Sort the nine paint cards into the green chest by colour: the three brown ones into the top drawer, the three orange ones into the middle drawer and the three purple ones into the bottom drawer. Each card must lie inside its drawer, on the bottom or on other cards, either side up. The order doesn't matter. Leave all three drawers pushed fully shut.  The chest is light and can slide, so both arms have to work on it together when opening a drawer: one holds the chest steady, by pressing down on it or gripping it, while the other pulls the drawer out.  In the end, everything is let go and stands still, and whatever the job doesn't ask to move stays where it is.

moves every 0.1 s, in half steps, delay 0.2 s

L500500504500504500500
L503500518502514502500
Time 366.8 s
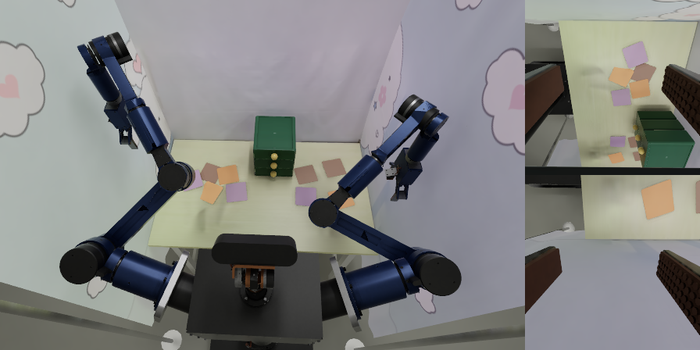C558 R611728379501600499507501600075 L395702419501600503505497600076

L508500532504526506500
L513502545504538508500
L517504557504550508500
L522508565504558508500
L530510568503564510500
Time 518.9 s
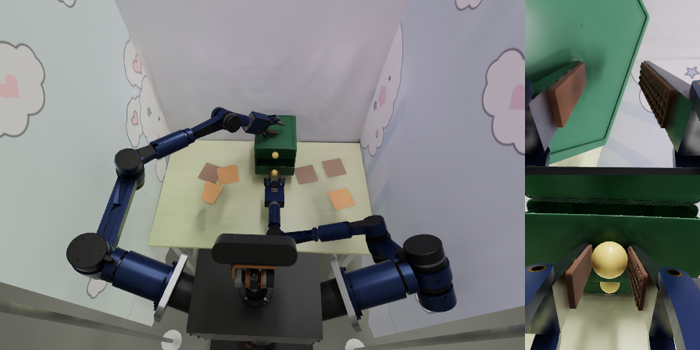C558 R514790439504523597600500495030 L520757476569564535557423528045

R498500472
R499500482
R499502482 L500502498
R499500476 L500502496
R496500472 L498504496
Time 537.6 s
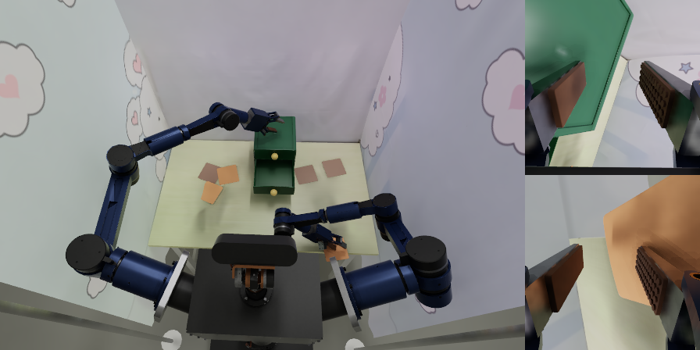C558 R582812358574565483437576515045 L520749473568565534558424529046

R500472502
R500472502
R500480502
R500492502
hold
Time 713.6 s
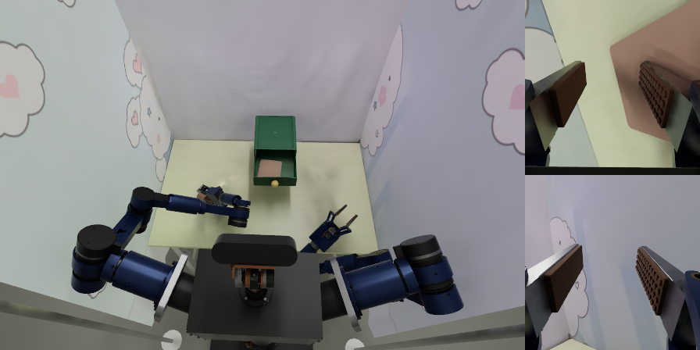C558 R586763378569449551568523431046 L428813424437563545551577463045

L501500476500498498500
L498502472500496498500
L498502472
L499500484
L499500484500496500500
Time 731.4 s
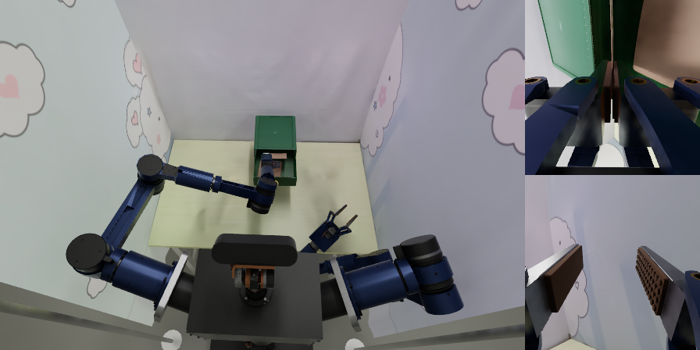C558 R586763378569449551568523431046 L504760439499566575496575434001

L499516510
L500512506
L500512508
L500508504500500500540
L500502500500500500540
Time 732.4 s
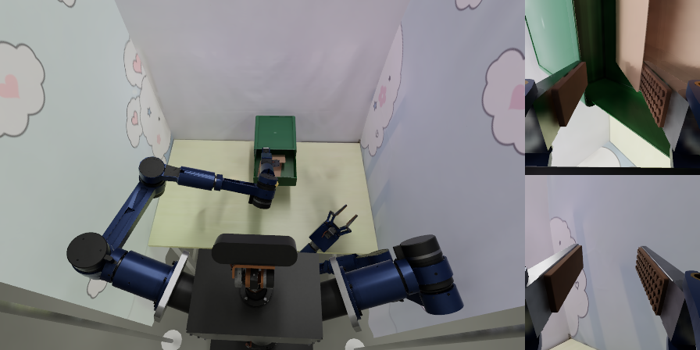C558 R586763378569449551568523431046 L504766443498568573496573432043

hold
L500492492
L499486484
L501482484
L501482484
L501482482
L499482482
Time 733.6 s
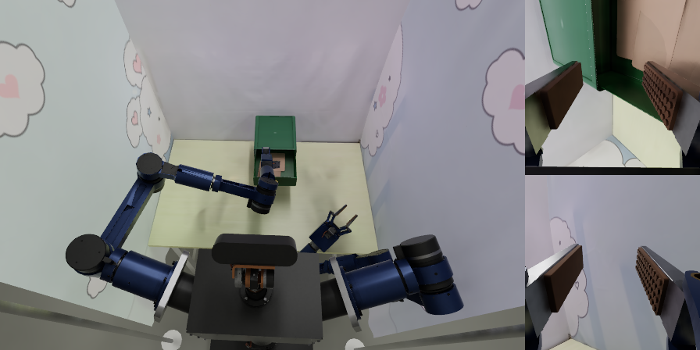C558 R586763378569449551568523431046 L504757437498566575497575434051

L500492498504500500495
L500498498
hold
hold
hold
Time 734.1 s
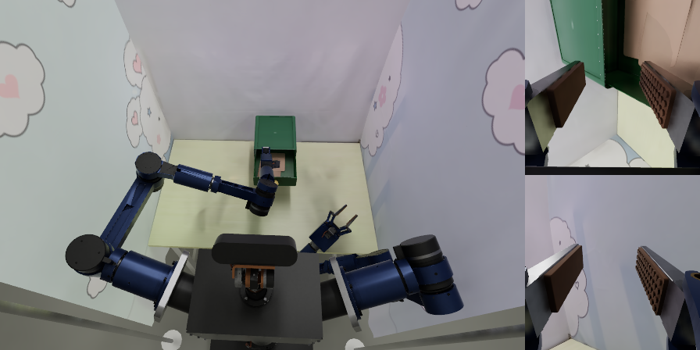C558 R586763378569449551568523431046 L504755436499564577496577436046

L502500500500498498500
L506498496502494492500
L510494493505490486500
L515492489507486478500
L519490485506482472500
L523488483508480469500
L525486481508480465500
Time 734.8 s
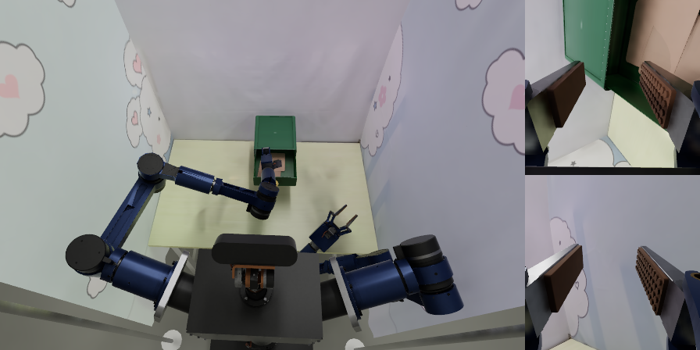C558 R586763378569449551568523431046 L506753435500561580514579440046

L527486476508480462500
L527484476508480462500
L525486477508482462500
L523486479508484463500
L521490479504486468500
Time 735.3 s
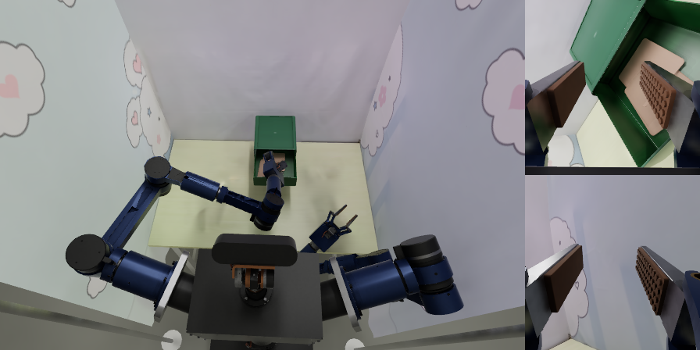C558 R586763378569449551568523431046 L513748430504553585553571453046

L519490481503490474500
L513492487503492480500
L508496492503494488500
L504498496
hold
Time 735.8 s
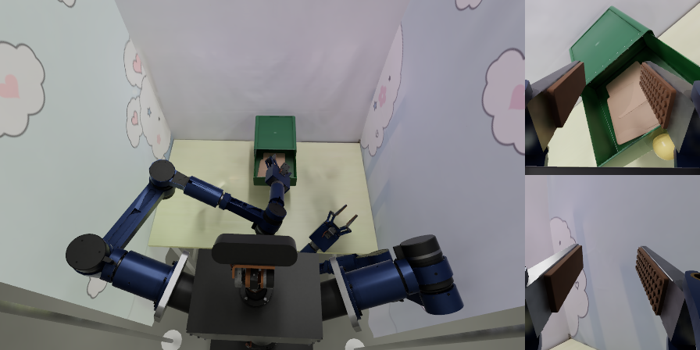C558 R586763378569449551568523431046 L517745425508548588574556463046

hold
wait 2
L498504498498498496500
L497514490495494490500
L495528480495488482500
L493540474493484474500
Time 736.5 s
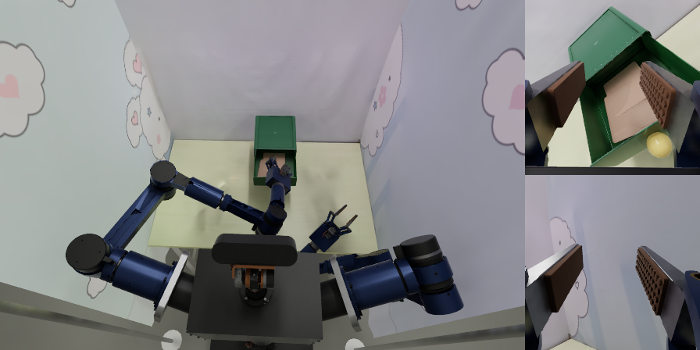C558 R586763378569449551568523431046 L517746424508548588577553464046

L492546466490480470500
L490550463488476467500
L492552458488476465500
L490548459490476466500
L492542460490478470500
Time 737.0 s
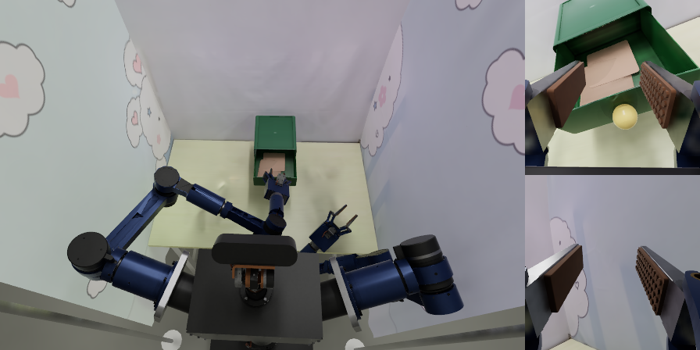C558 R586763378569449551568523431046 L515757416505553584594526478046

L492536466493480476500
L495526474495484482500
L497516482495492488500
L500506494
hold
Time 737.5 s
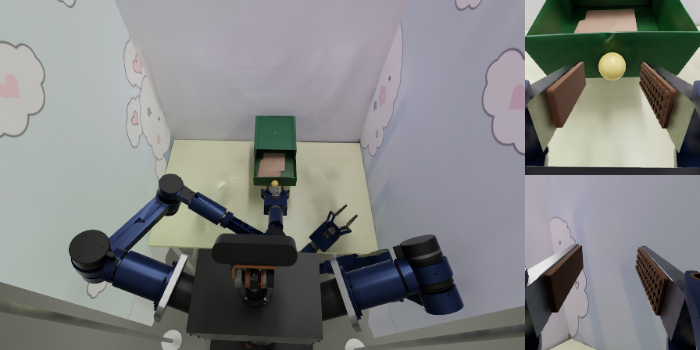C558 R586763378569449551568523431046 L513767407503558581600501495046

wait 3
L501512514
L502534542
L499538546
L495520522
L498506504
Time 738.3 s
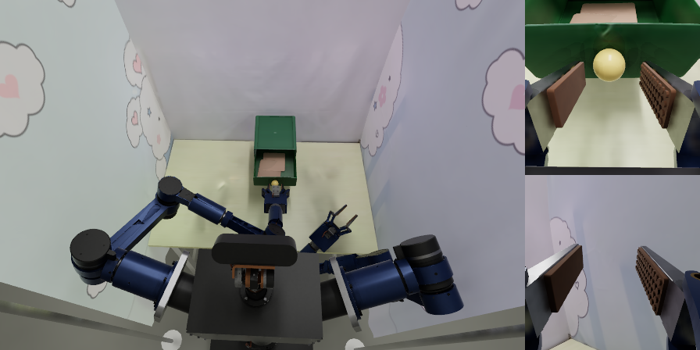C558 R586763378569449551568523431046 L514771411504558581600500495046

hold
hold
hold
L498498502500498500492
L498496504500498500492
L500498504500500500484
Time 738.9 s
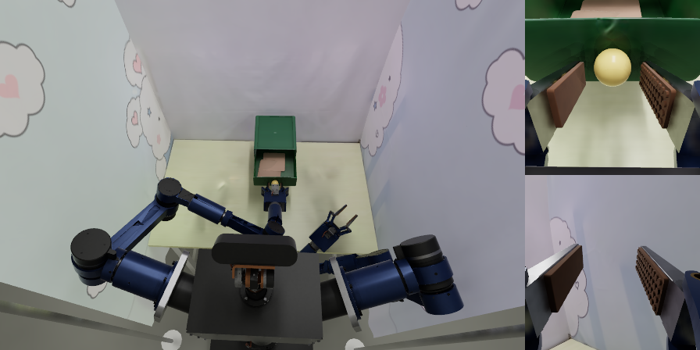C558 R586763378569449551568523431046 L513773413504559581600500495045

L500500502500500500484
L500500500500500500487
L500500500500500500491
L500500500500500500492
L500500500500500500492
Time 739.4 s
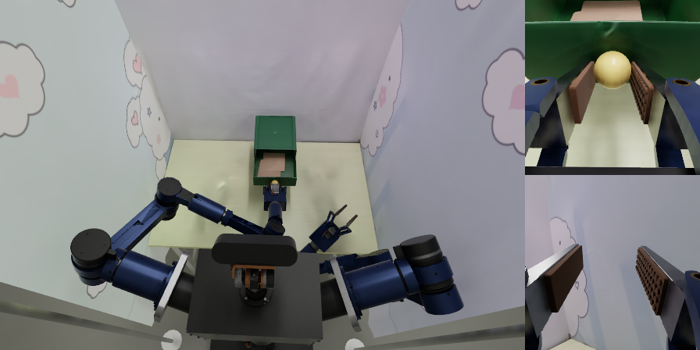C558 R586763378569449551568523431046 L513773414503559581600500496030

L501500512
L501500524
L502500528
L500500528
L499500526
L502500528
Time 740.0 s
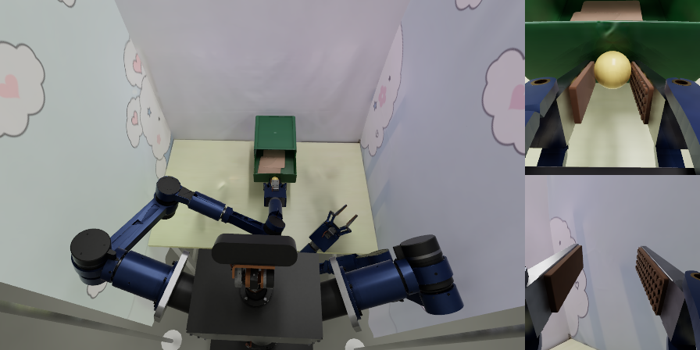C558 R586763378569449551568523431046 L513773418503559581600500496030

L501500518
L499500516
L499500524
L500500528
L502500528
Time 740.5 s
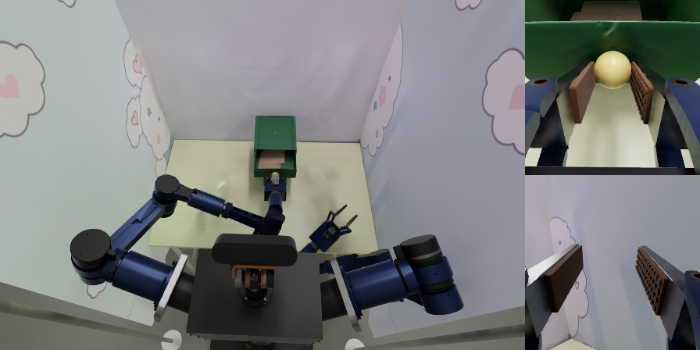C558 R586763378569449551568523431046 L514773425503559581600500496030

L502500528
L499498526
L499500516
L501500516
L501500524
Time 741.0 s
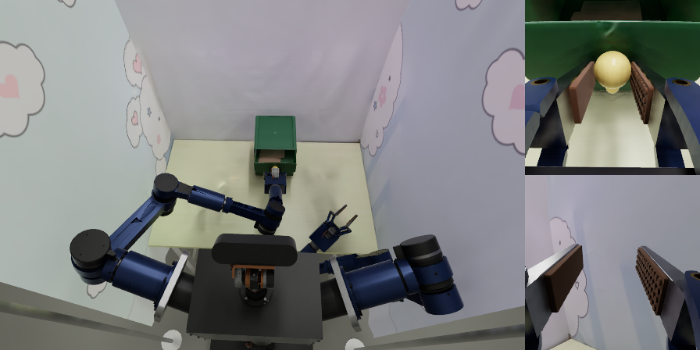C558 R586763378569449551568523431046 L514773431503559581600500496030

L500500528
L500500528
L502500528
L502500528
L499500516
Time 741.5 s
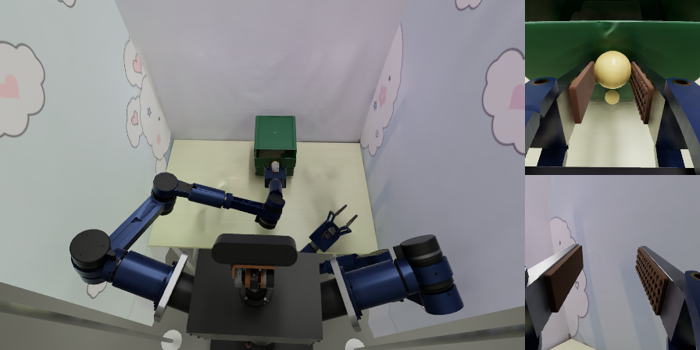C558 R586763378569449551568523431046 L514773438503559581600500496030

L499500516
L501500524
L502500528
L500500528
L499500524
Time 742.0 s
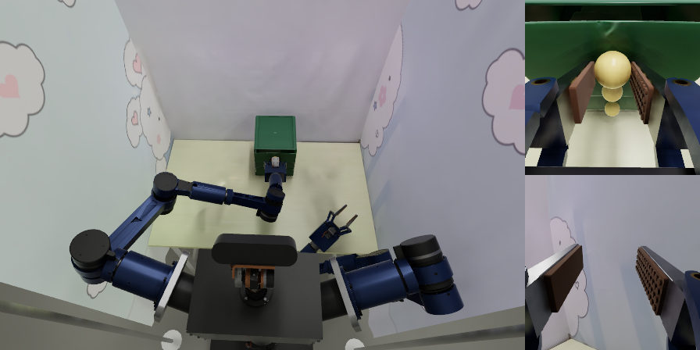C558 R586763378569449551568523431046 L514773445503559581600500496030

L499500520
L499500518
L501500510502500500516
L500500502502500500516
L500500500500500500512
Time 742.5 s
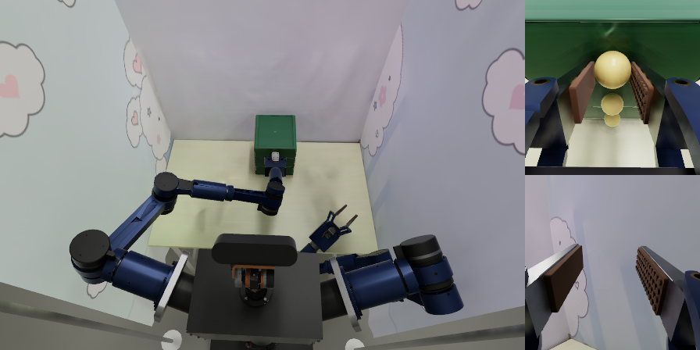C558 R586763378569449551568523431046 L515773450503558581600500496031

hold
hold
hold
hold
R500500500498500500530 L500494494
R500500500500500500530 L499488488
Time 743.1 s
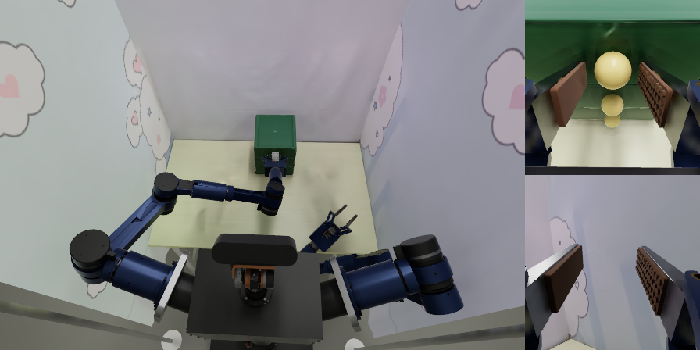C558 R586763378569449551568523431046 L515773451503558581600500496044

R500500500500500500520 L500492492
R500500500498500500505 L500492492
L499490488
L499492490
L500492492500500500531
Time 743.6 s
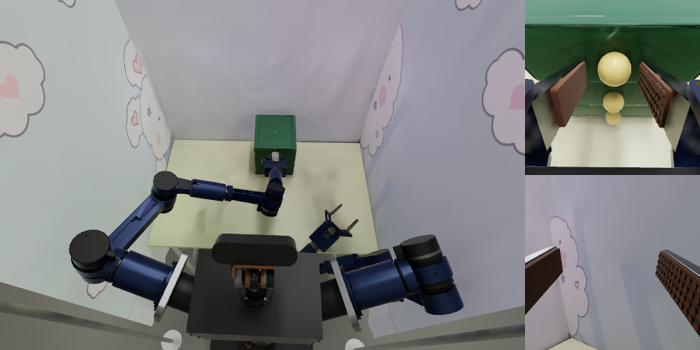C558 R585763378570450551568523431074 L514771448503558581600500496044

L500492492500500500531
L502492492500500500521
L500494492500500500505
L500494496
L500492498
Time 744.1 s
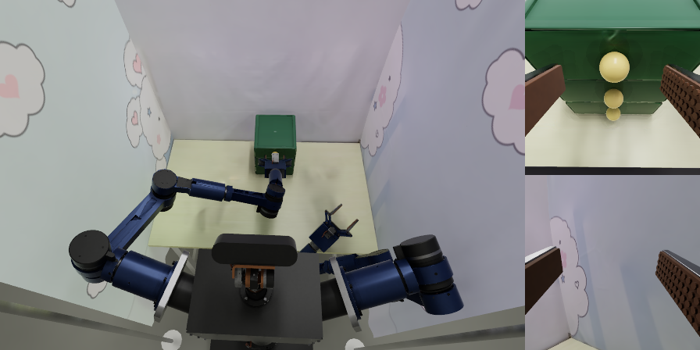C558 R585763378570450552568523431074 L514769446503558581600500496074

L500492498
L500494500
L500494500
L500494498
L502494498
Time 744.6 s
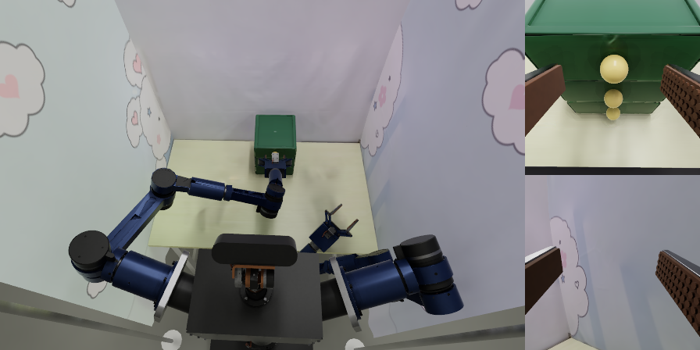C558 R585763378570450552568523431074 L514767446503558581600500496074

L500496498
L500496500
L500494500
L500496500
L500498500
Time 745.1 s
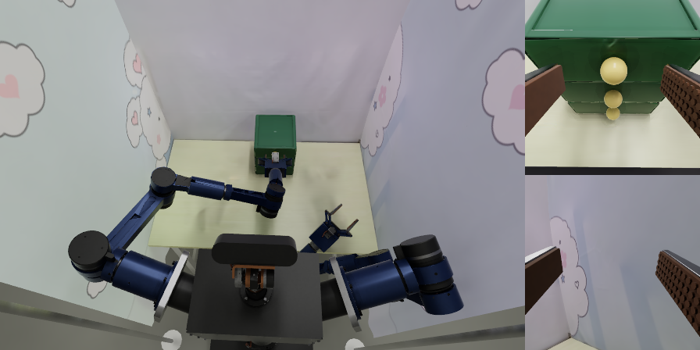C558 R585763378570450552568523431074 L514765445503558581600500496074

L500496498
L500494498
L500496500
L500496500
L500496498
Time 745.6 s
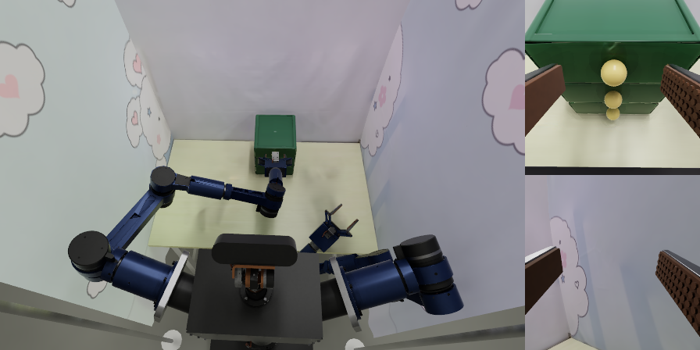C558 R585763378570450552568523431074 L514764445503558581600500496074

hold
hold
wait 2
L503476484
L505426446
L501394418
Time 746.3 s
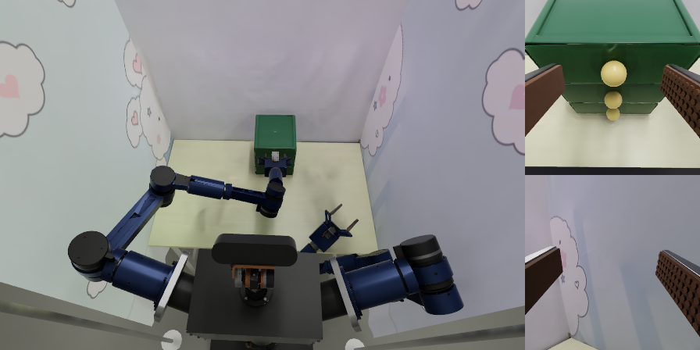C558 R585763378570450552568523431074 L514763444503558581600500496074

L494412434
L499460474
L502490496
hold
hold
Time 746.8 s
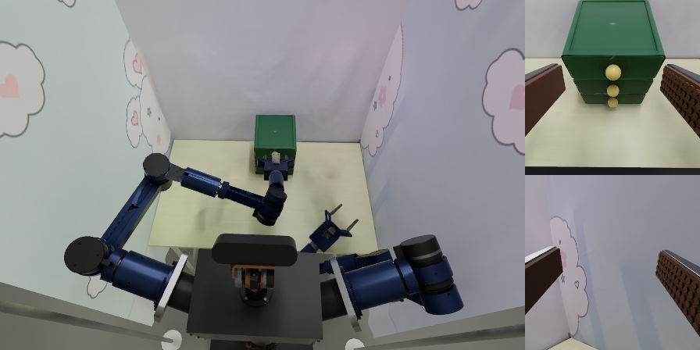C558 R585763378570450552568523431074 L514746430503558582600500496074

hold
hold
hold
hold
hold
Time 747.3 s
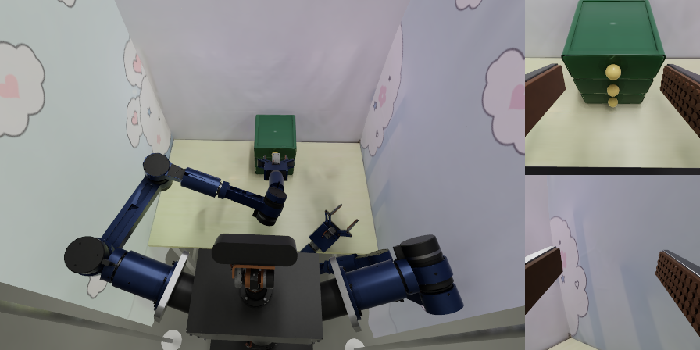C558 R585763378570450552568523431074 L514746430503558581600500496074

hold
hold
hold
hold
hold
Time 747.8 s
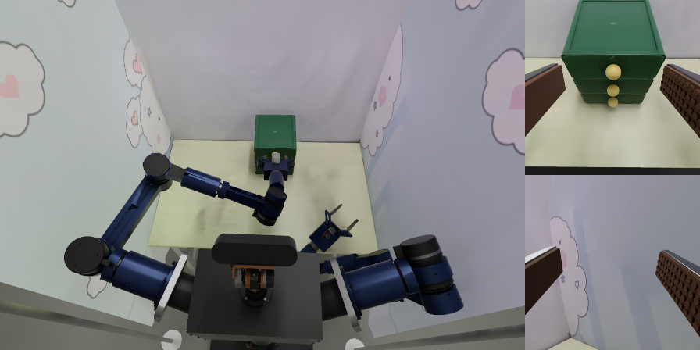C558 R585763378570450552568523431074 L514746430503558581600500496074

hold
hold
hold
hold
hold
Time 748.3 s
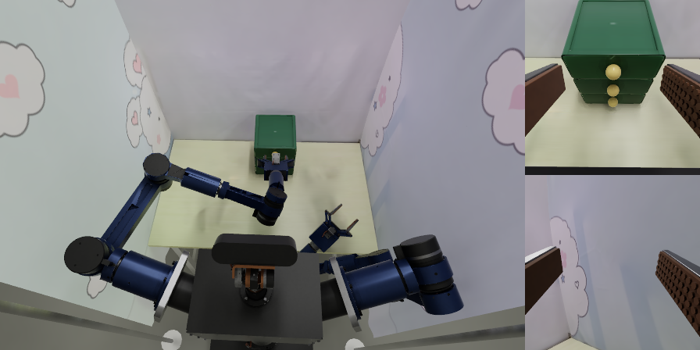C558 R585763378570450552568523431074 L514746430503558581600500496074

done
